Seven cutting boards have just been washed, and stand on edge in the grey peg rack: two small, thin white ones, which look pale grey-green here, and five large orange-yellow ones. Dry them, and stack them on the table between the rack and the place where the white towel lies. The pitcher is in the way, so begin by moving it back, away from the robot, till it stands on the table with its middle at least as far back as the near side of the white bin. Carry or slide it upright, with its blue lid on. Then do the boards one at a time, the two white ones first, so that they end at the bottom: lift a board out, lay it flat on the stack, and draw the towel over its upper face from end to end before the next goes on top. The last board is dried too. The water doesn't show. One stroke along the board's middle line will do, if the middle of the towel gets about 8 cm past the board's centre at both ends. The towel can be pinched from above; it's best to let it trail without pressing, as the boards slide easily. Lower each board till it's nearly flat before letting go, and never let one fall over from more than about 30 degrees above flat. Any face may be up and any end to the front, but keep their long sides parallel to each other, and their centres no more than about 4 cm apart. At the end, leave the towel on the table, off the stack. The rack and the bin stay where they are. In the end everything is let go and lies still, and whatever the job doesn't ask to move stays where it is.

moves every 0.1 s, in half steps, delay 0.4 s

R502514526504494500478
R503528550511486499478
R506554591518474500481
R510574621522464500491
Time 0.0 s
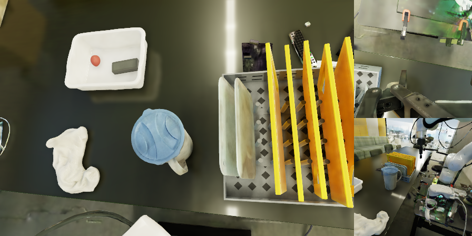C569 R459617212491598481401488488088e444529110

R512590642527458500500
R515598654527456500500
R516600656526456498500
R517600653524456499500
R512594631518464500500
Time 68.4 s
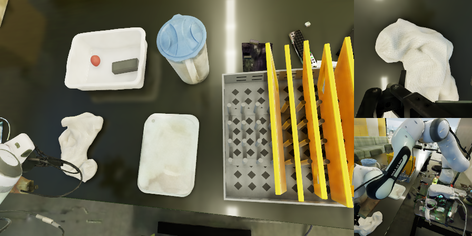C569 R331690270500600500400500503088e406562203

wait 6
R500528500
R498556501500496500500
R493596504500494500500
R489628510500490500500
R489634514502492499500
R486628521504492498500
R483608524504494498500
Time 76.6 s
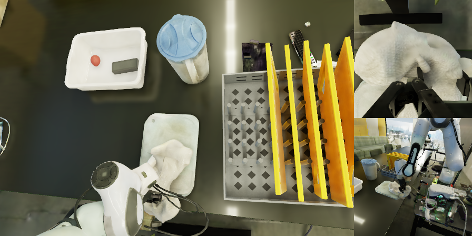C569 R424706234497597477400499508048e442541197

R494496505501506497490
R494496505501506497490
R494498505
R496498504
R498498505
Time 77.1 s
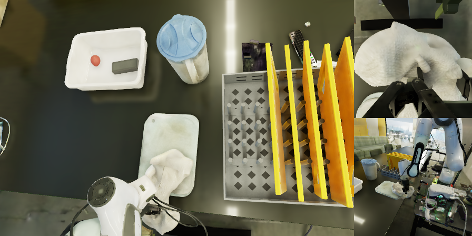C569 R424705227497597477400499508048e442538193

R502500504
R504500503
R504502503
R504502503
hold
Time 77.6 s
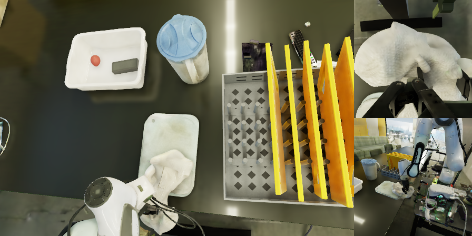C569 R423704227498597477401500510048e441538193

hold
hold
hold
hold
hold
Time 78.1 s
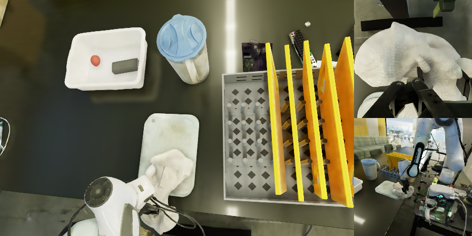C569 R423704228498597478401500511048e441537192

hold
R488474508503498501490
R479448515507496501490
R459400530515492499490
R444360535520490499490
R431334544524490499490
R425322547526492498490
R416336556523494497490
R407354565521496496490
R392390584514498497490
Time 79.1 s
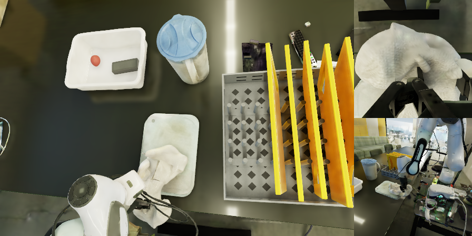C569 R417694234498599484400499507047e439533185

R381420601510498497490
R375456617
R372484628
R367506635
R361520642
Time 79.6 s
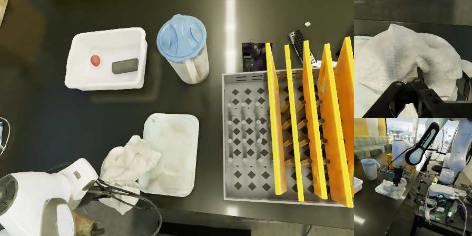C569 R399666247499600499400499502047e435525167

R359522646
R358522648
R360518652
R361516654
R355530643
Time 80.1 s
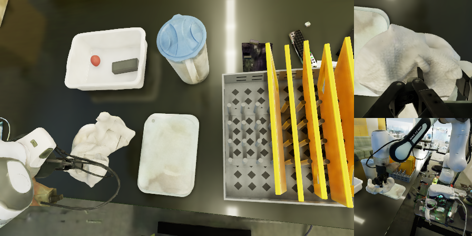C569 R375658268499600501400499500047e430532181

R350546632
R364588573
R381618527
R421634473504506498490
R454638436504504498490
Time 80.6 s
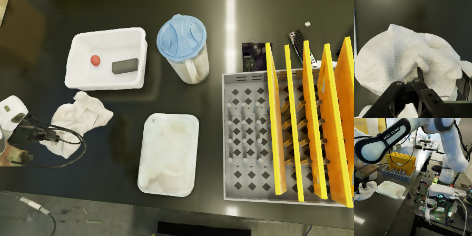C569 R350660289499600499400499500047e418550200

R477632429505504502490
R494624427505504502490
R504618433505504502490
R507616438507504501490
R505604448507504501490
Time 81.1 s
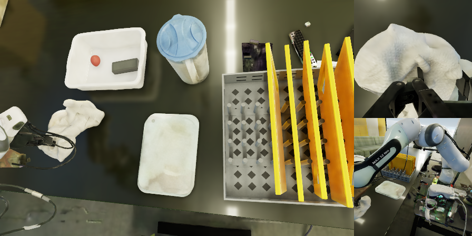C569 R331682285501600497400501500047e406568207

R503592458505502502490
R502558477505502502540
R501530493505502502540
R502510504505502502540
R502502508505502502533
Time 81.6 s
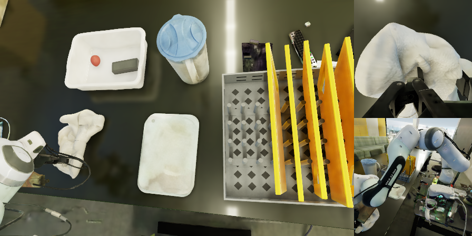C569 R330704272501600498400501501047e402572206

R502500508505502502524
R502500508505502502515
R503500505504502503506
hold
hold
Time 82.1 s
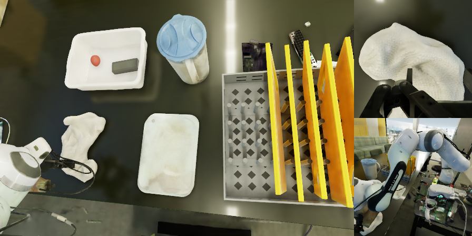C569 R330709269501600498400501500077e401574207

hold
hold
R502496499
R502496499
R499496498
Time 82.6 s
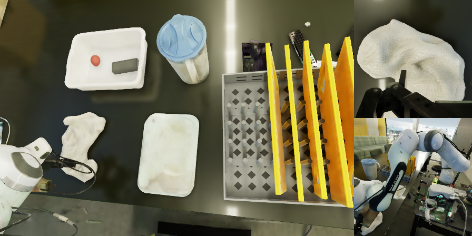C569 R330710270500600500400500501088e401574207

R498496496
R498498496
hold
hold
hold
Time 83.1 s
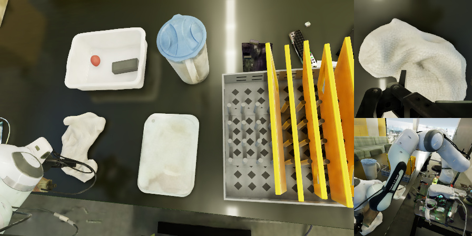C569 R330709270500600500400500502088e401574207

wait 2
R503468501
R504436500
R513382500
R522340495
R561324492497500495460
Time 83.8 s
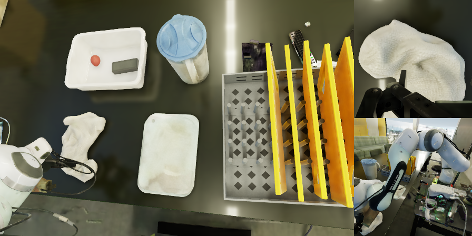C569 R330709270500600500400500502088e402572206

R593322489499500494460
R639358488498498492460
R673394488500498491461
R693426487500498491470
R701444490501498493480
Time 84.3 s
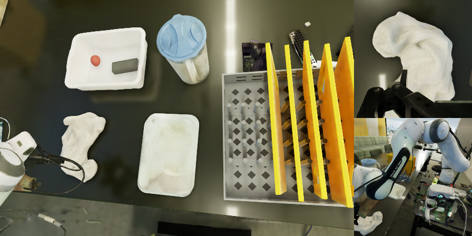C569 R332688273499600503400499503080e407560202

R697450494504496494490
R691450497506496495500
R686446500507496496500
R683444503509496495500
R683442506509496495500
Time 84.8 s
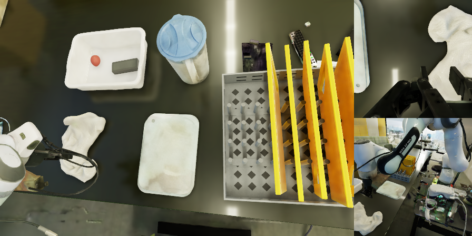C569 R363669275506600505400506503036e421541192

R683442508509496495500
R683444511511496495500
R682444513511494495500
R680446514511494495500
R681446516510494493500
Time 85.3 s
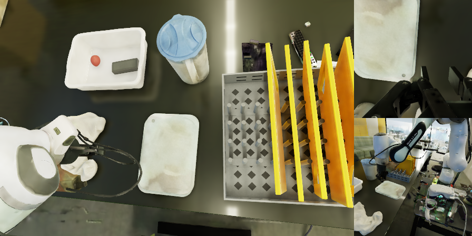C569 R400661277511599509401510504036e433531181

R680446519510494493500
R681446520510494493500
R679446521511494495500
R680446523511494495500
R681446525510494493500
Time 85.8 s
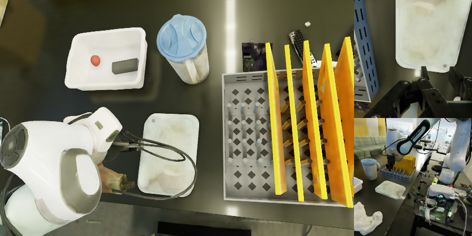C569 R435652279515598514401515505036e441526171

R682448527510494493500
R683454533510494493500
R686460540508494494500
R687474546507494496500
R689488554505496497500
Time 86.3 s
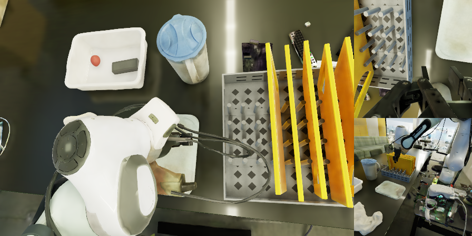C569 R471643280520596519402519505036e447524166

R677506561504496498500
R660520564
R621534562
R589540560
R553532552502494499500
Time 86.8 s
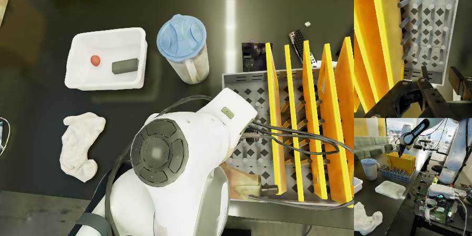C569 R505636281523595523403522506036e453525167

R532518545504494498500
R520506539
R515498533
R513494529
R513496529
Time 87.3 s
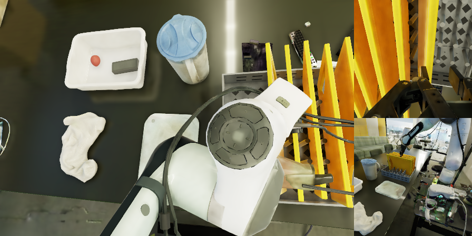C569 R523641285523595523403522505036e458529177

R511498526
R509502518
R505504511
R504504503
hold
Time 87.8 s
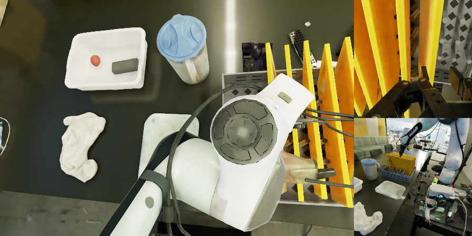C569 R524641288523594525403523504036e459530179

hold
R496496497
R496496497
R495496498
R496496497
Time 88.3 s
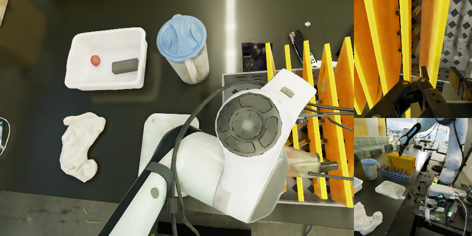C569 R525642290523594525403523504036e459532181

R496496497
R498496496
R498496496
R498496496
R498498496
R497500495
R497500495
R497502495
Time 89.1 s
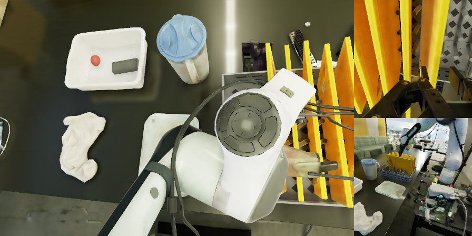C569 R525642290523594525403523503036e459532181

R497502495
R502524499
R504540504
R510552511
R512546514
R514546520500500500500
R516542519
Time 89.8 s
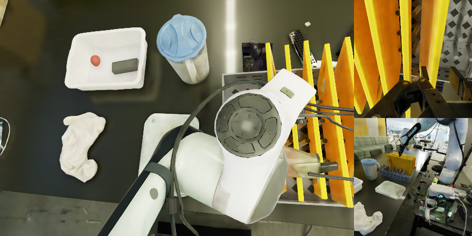C569 R525642290523594525403523504036e459532181

R517536520
R519532524
R519530524
R522530525
R522530525
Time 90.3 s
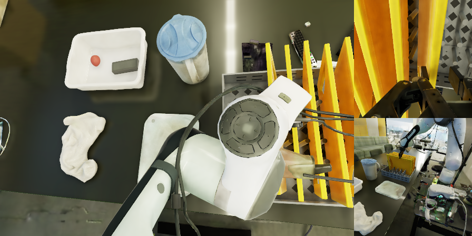C569 R525649290522595524402522504036e460533184

R522528525
R519522524
R518516522
R515512521502498499464
R514510520502498499464
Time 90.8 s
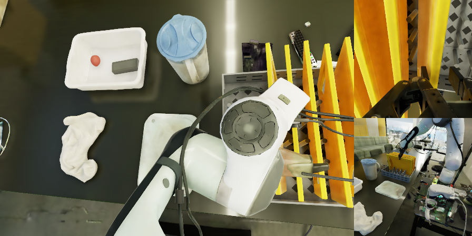C569 R525653290522595524402522505036e461535186

R514510520502498499468
R512512519500498500478
R501514520500498500487
R498514519500498500488
R500514518500498500488
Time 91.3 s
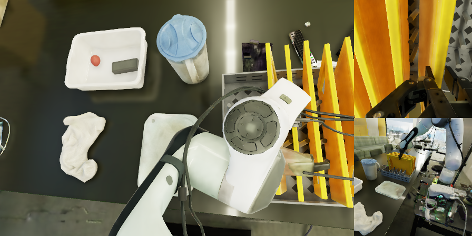C569 R527654291523594524403522505018e461536187

R500514518500498500488
R500514518
R500514518
R500514518
R500514518
R500514518
R500514518
R500514518
R500514518
R500514518
R500514518
R500514518
R500514518
R496484518
R489452519
R478398518
R469346518
R446298514501498497490
R427266506503498492490
R384300487504500482490
R350350469505502475490
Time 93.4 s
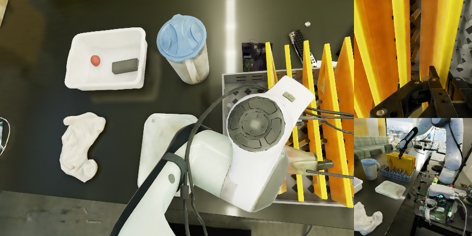C569 R527652291522595523402522504013e461535186

R324414453505504470490
R310458439504504469490
R314478433503504467490
R325476434504504464490
R336468437507504461490
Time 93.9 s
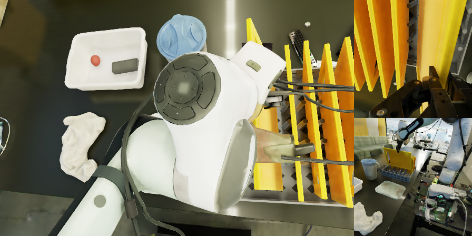C569 R511627294528593523404529501013e454528175

R346456444509504460490
R349458451510504457490
R346466457510502457490
R351486468510502454490
R364506479510502450490
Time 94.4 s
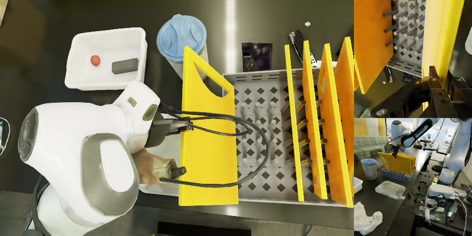C569 R472632285544587520411545500013e445524165

R383536499512502449490
R395560518511502447490
R410580539511504447490
R419594552511504447490
R433594559511504447490
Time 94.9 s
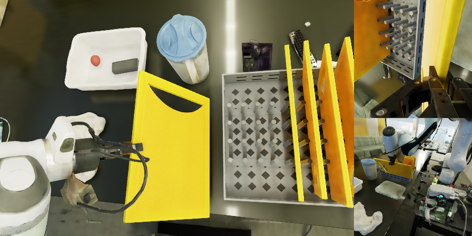C569 R435641273562576520423564497013e435527170

R444588558514502448490
R460570554515502450490
R472552550516502452490
R482540548514502453490
R484542544513500455490
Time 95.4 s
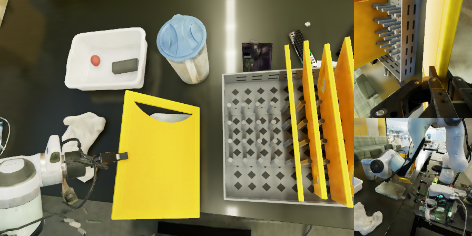C569 R418666273576562520437578496013e422541191

R482546540511498456490
R479552538511498456490
R482542536511498461490
R486536534511498465490
R493524535511498472490
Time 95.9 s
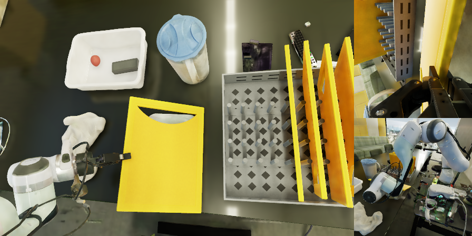C569 R412687275587546519454589497013e408564206

R495516534511498478490
R495514534509498482490
R494514532508498485490
R493504530507498487490
R492494529506496490490
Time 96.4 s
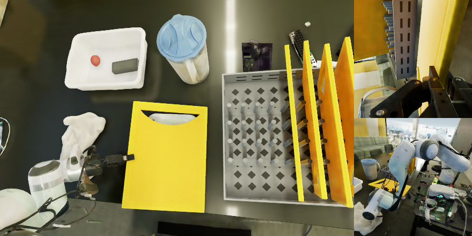C569 R410700275593531520469595497013e398585209

R491486527506496499514
R490480525505496509513
R492480524506496521532
R496472522506496530523
R497462517507498537535
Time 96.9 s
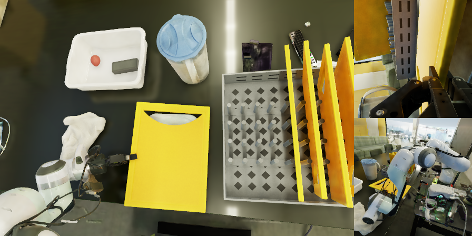C569 R410705276595525520474597499013e396594209

R501452511509500540526
R498448505510500538536
R497450499509500536527
R491452496509500527523
R487456493510500520514
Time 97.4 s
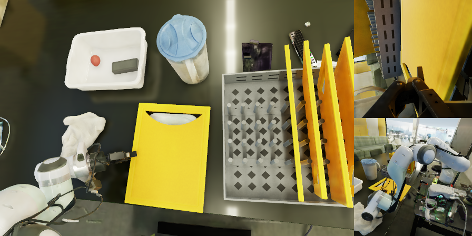C569 R408709279588542521457590498056e400588211

R491468491509500513505
R497480490508500507500
R504486491507502505500
R508488494506502504500
R507486496506502504500
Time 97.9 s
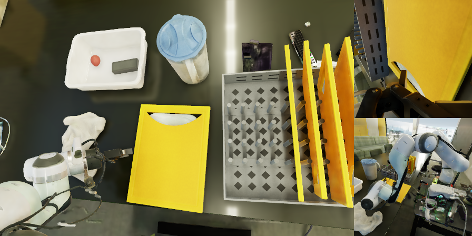C569 R405705281580556521443582499088e406577211

R508484498505502502500
R506484499505502502500
R504486500
R501492502
hold
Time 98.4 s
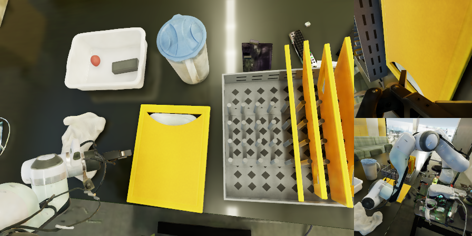C569 R405705279579557522441581500088e407575211

hold
R499504503
R499504503
R499504503
R499504503
